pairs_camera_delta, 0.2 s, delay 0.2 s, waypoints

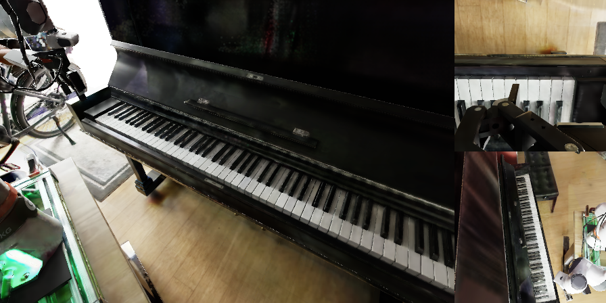R -530 -190 785, 3 72 69, -85 -35 40, 88. Camera 530, -4 -72 -70

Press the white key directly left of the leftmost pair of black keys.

done
